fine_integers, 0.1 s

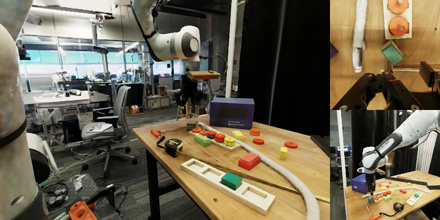R 610 166 94, -1 0 -100, -98 22 1, 42. Camera 61 -307 261, 64 74 -21, 75 -66 -3
60990,16611,9423,19555,-24494,-116,4237

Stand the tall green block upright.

61701,16269,8810,22254,-21942,-43,4236
